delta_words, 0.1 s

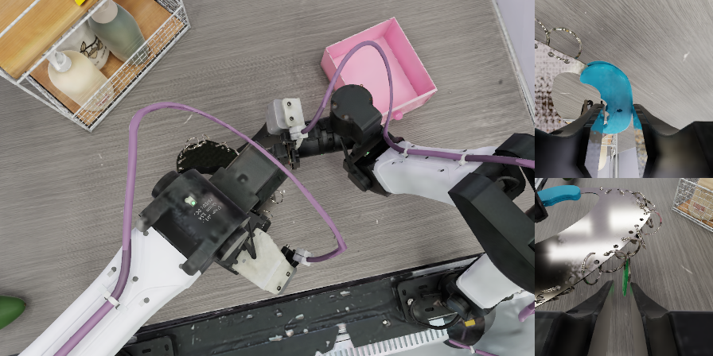R -42 649 157, -98 9 -16, -16 1 99, 20. L -90 597 49, 0 100 -1, -53 -1 -85, 28. Camera 764, 0 98 18, 100 0 0

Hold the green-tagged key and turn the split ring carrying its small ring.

R right 0 tipaway 0 L right 0 tipaway 0 close 28
